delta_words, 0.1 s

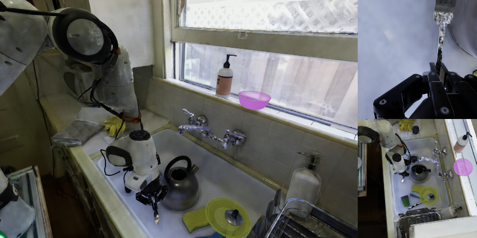R -92 666 476, 10 99 -6, 96 -8 25, 11. Camera 559, 1 47 88, 100 -1 0

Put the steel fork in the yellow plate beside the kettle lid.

R left 7 up 4 near 4 tipleft 1 close 11
